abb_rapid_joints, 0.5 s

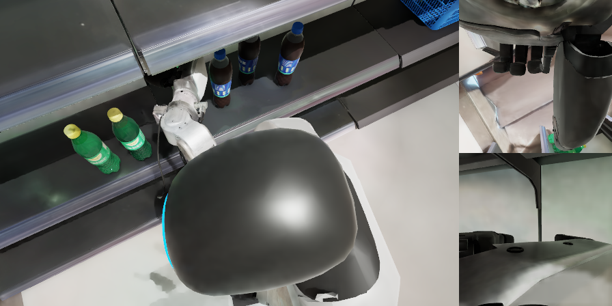R joints -57 1 -49 -39 -28 61 -51, 213 -448 287, 61 -79 8, -79 -61 -2, 61, tips -46 64 198, -47 142 205, -40 77 130, -64 82 125, -80 90 121. L joints -8 25 -13 9 0 -22 46, 310 195 156, 84 -52 -15, 54 81 24, 104, tips 6 43 197, 11 170 209, 21 89 128, 40 92 130, 61 100 128. Camera 114 28 785, -6 -38 -92, -99 14 0
T_ROB_R: MoveAbsJ [-57.1,1.4,-49.0,-39.5,-28.1,61.0,-51.1], vmax, fine, tool0;
T_ROB_R: g_MoveTo 61.2;
T_ROB_R: Set_thumb [-46.5,64.1,197.6];
T_ROB_R: Set_index [-46.6,141.7,205.1];
T_ROB_R: Set_middle [-39.8,76.9,129.6];
T_ROB_R: Set_ring [-63.9,82.0,124.5];
T_ROB_R: Set_little [-80.4,89.7,121.1];
T_ROB_L: MoveAbsJ [-8.0,24.6,-13.1,8.6,0.4,-21.5,46.0], vmax, fine, tool0;
T_ROB_L: g_MoveTo 104.0;
T_ROB_L: Set_thumb [5.6,43.5,197.1];
T_ROB_L: Set_index [10.7,169.7,208.8];
T_ROB_L: Set_middle [21.1,89.2,127.5];
T_ROB_L: Set_ring [39.8,91.9,129.5];
T_ROB_L: Set_little [61.0,99.7,128.3];

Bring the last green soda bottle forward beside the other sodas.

T_ROB_R: MoveAbsJ [-64.8,-2.0,-52.7,-29.5,-30.4,59.0,-60.8], vmax, fine, tool0;
T_ROB_R: g_MoveTo 67.7;
T_ROB_R: Set_thumb [-46.4,64.4,197.6];
T_ROB_R: Set_index [-46.6,141.4,205.1];
